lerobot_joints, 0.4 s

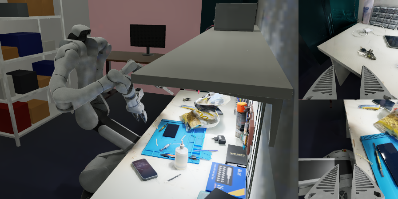R joints -62 -57 -32 -138 17 -66 58, 131 -50 54, 9 54 -84, 99 -17 0, 39. L joints 98 -5 -38 -144 -3 79 -4, 169 551 52, 66 43 -62, 54 -84 0, 80. Base. Camera 602 -1397 709, -28 90 -34, 95 30 0
{"right_j1.pos": -62.2, "right_j2.pos": -57.3, "right_j3.pos": -31.6, "right_j4.pos": -137.8, "right_j5.pos": 16.9, "right_j6.pos": -65.8, "right_j7.pos": 57.5, "right_grip.pos": 32, "left_j1.pos": 98.1, "left_j2.pos": -4.7, "left_j3.pos": -37.9, "left_j4.pos": -144.4, "left_j5.pos": -2.9, "left_j6.pos": 78.5, "left_j7.pos": -4.2, "left_grip.pos": 67, "forward.pos": 0.0, "left.pos": 0.0, "turn_left.pos": 0.0}

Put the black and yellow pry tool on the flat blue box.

{"right_j1.pos": -62.2, "right_j2.pos": -57.3, "right_j3.pos": -31.6, "right_j4.pos": -137.8, "right_j5.pos": 17.0, "right_j6.pos": -65.8, "right_j7.pos": 57.5, "right_grip.pos": 33, "left_j1.pos": 98.1, "left_j2.pos": -4.7, "left_j3.pos": -37.9, "left_j4.pos": -144.3, "left_j5.pos": -2.9, "left_j6.pos": 78.5, "left_j7.pos": -4.1, "left_grip.pos": 68, "forward.pos": 19.6, "left.pos": -2.8, "turn_left.pos": 0.0}
